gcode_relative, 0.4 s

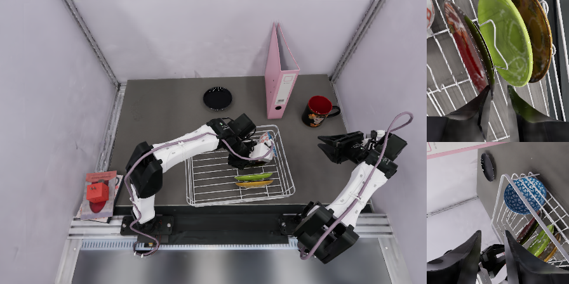R 237 -340 246, 81 29 -51, -48 -18 -86, 30. L 196 -69 146, -17 -52 -83, -97 23 6, 22. Camera -154 16 964, 48 3 -88, 0 -100 -3

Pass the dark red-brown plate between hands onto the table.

T1 G91 G1 X0.0 Y0.0 Z0.0 A0.0 B0.0 C0.0 S30.4
T2 G91 G1 X-0.3 Y0.2 Z1.0 A0.0 B0.0 C0.0 S21.9
